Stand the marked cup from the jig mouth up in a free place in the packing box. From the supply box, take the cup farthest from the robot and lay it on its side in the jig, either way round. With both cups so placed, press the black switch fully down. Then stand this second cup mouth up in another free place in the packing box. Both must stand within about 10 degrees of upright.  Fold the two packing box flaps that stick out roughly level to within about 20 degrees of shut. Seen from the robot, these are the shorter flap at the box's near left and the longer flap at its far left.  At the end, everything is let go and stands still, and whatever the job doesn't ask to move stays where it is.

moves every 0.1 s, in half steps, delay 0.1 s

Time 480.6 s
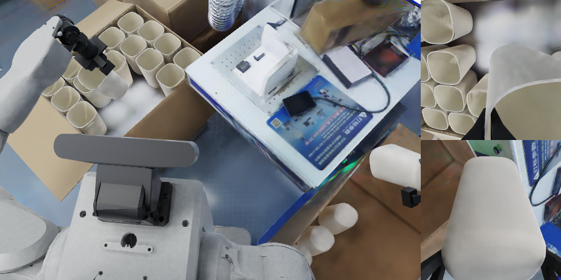C568 R636701304505581559476444579088e585705187 L399715408516597516433523429004e336681307

R496482500506500501490 L480500504e490478503
R498488502 L488498505e488476501
R498490504 L488490505
R498492504 L489484507
R498492504 L492488505
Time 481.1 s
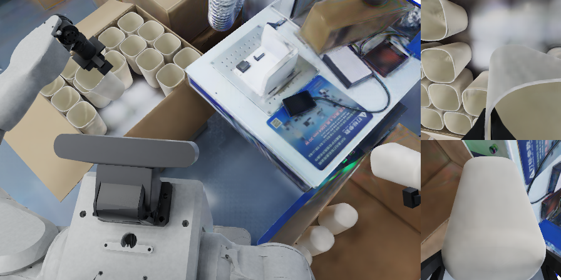C568 R636700303504579561477442578088e584706187 L396716408515598514432520429004e335678307

R498494504 L494494503
R498494502 L496496502
R498494502 L498496502
R500496502
hold
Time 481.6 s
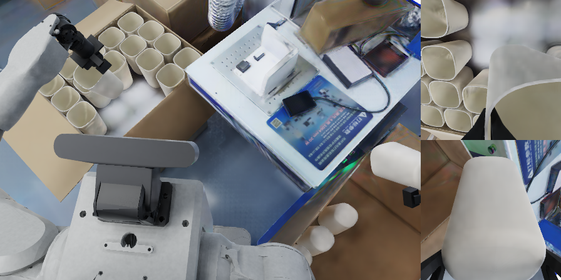C568 R636699304504579561477441577088e585705187 L396715409515598515433521429004e335678307

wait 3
R485492507499500510490 L494530503496498504497
R469484515500500520490 L486558503493498507497
R469482517497500516490 L486564503491498507497
R468480519497500516490 L496570498489500507497
R460480520496500522490 L498576500489502507497e515512513
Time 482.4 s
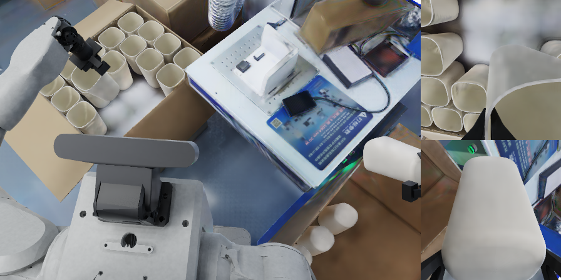C568 R631696307495578562484438577088e587704188 L391722410510599512434516426004e336679308

R454478524496498524490 L496580500491502507497e517512513
R456478524496498522490 L495574507491500507497
R456478524496498524490 L499570510493500507497
R458480522496498524490 L509576507491500507497
R456478524498500522490 L516582503489502507497
